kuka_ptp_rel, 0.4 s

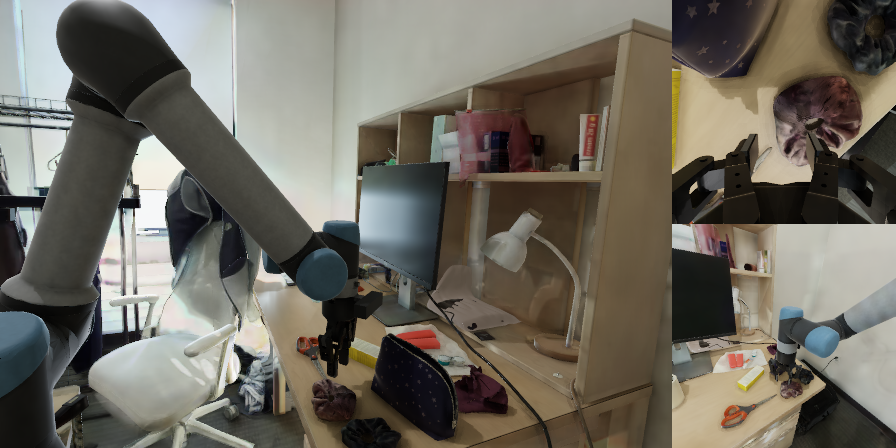R joints -189 -71 120 -139 -90 50, 511 54 69, 0 0 -100, -86 -51 0, 44. Camera 155 -498 451, 52 84 -13, 85 -52 2

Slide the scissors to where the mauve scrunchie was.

PTP_REL {A1 5.16, A2 1.49, A3 -2.72, A4 1.23, A5 -0.40, A6 19.31}
GRIP(43.6)
